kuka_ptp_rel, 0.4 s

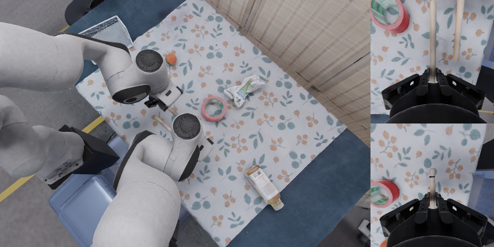R joints 12 -3 13 -158 2 156 65, 352 -86 100, 0 0 -100, -100 -6 0, 14. L joints -7 3 -13 -151 1 153 23, 405 107 102, 0 0 -100, -100 -4 0, 15. Camera 261 -172 1014, 15 15 -98, 71 -71 0

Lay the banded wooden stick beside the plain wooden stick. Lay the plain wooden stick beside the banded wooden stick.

R: PTP_REL {A1 0.47, A2 1.17, A3 0.82, A4 1.34, A5 -0.45, A6 -0.18, A7 3.24}
R: GRIP(0.1)
L: PTP_REL {A1 -0.80, A2 0.81, A3 -0.41, A4 0.97, A5 1.34, A6 -0.06, A7 -1.65}
L: GRIP(0.4)
